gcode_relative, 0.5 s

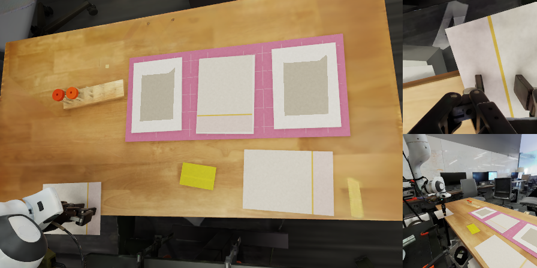R 317 333 15, -1 -5 -100, 22 98 -5, 37. Camera 425 -196 706, 15 26 -95, 2 -96 -26

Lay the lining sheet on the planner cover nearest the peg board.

G91 G1 X-3.8 Y0.0 Z7.9 A0.0 B0.0 C0.0 S35.6
